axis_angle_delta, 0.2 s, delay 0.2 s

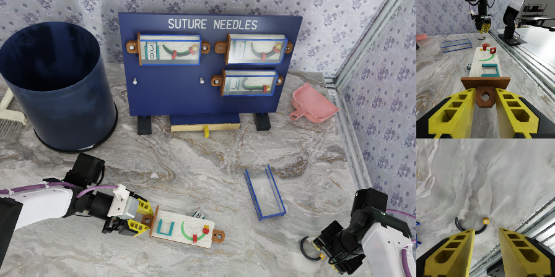R 152 -384 39, 0 -1 -100, -82 -57 0, 36. L 235 56 57, -21 -92 -34, -97 22 1, 28. Camera -1 2 841, 51 -11 -85, -4 -99 11

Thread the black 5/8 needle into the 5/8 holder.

right position: 0.4 -0.2 -2.4; rotation: -0.02 -0.02 1.00 5.9; gripper: 3.5
left gripper: 1.4
